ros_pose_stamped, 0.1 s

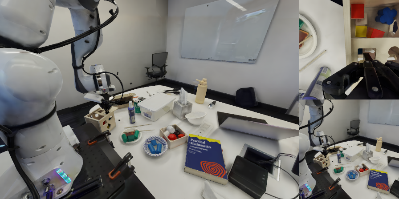R 334 344 132, 2 1 -100, -35 94 0, 0. Camera 52 -395 592, 63 64 -44, 71 -71 -2
pose: {position: {x: 0.3338, y: 0.3439, z: 0.1318}, orientation: {x: -0.176, y: 0.984, z: 0.002, w: 0.010}}
gripper: {position: 0.0000}

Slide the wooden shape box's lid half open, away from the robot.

pose: {position: {x: 0.3308, y: 0.3426, z: 0.1340}, orientation: {x: -0.181, y: 0.984, z: -0.001, w: 0.001}}
gripper: {position: 0.0002}
